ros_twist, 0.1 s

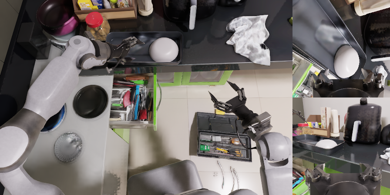R 423 -340 192, 95 21 -25, 23 -97 3, 88. L 671 -67 231, 28 -66 -70, 26 -65 71, 83. Camera 146 -37 1004, 37 -1 -93, -26 -96 -10

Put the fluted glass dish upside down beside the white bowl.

right_twist: {linear: {x: 0.000, y: 0.000, z: 0.000}, angular: {x: 0.00, y: 0.00, z: 0.00}}
right_gripper: {position: 0.088}
left_twist: {linear: {x: -0.070, y: 0.117, z: -0.010}, angular: {x: -0.03, y: -0.09, z: 0.29}}
left_gripper: {position: 0.079}
